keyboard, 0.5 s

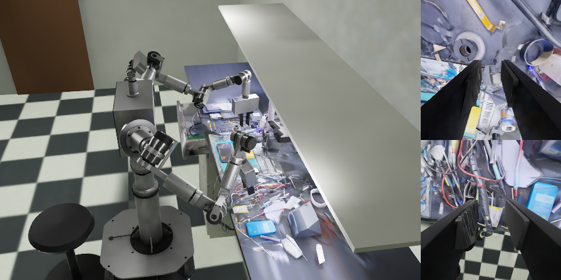R 163 1111 1260, 22 97 10, 34 2 -94, 36. L 193 1173 1885, 1 100 -2, 94 -1 34, 27. Camera 1218, 0 56 83, 100 0 0

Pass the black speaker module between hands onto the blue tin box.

R> d25 f7 w118 i8 e37 j4 x1 L> a37 r8 s72 k2 e8 x6
